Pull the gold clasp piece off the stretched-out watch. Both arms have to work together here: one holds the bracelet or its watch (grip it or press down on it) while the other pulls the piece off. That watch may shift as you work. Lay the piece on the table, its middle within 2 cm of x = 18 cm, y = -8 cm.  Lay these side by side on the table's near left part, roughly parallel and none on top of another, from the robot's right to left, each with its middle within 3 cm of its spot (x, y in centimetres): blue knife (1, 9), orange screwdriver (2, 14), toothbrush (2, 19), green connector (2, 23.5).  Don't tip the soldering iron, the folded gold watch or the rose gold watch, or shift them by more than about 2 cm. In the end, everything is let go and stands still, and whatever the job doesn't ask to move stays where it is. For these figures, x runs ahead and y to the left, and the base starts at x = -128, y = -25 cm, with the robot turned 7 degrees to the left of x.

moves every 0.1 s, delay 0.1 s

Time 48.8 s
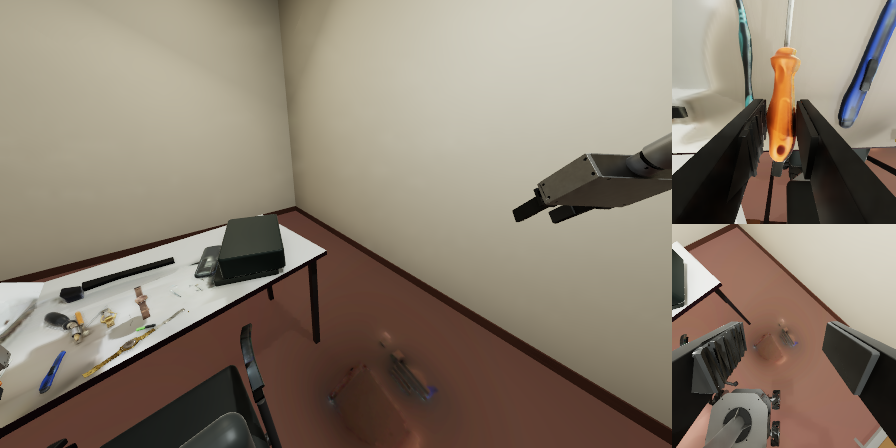C527 R612550356497576565600504500072e671521277 L292655318493599507574500567025e320546255 E500527

L502508499499501500490
L500507500
L500509501
L500507500
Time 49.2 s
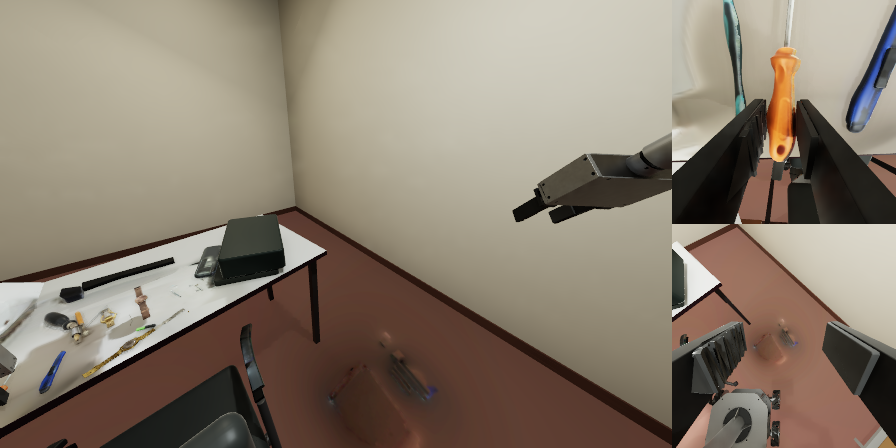C527 R612550356497576565600504500072e671521277 L293659318493599507575501566025e320547256 E500527

L500505500
L500502499500500500514
L500500500500500500511
hold
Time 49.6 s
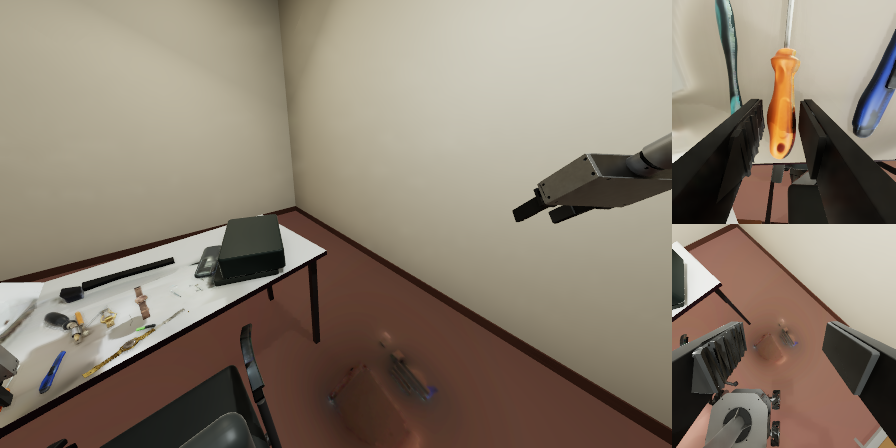C527 R612550356497576565600504500072e671521277 L293660318493600507575501566038e320547257 E500527

hold
hold
hold
hold
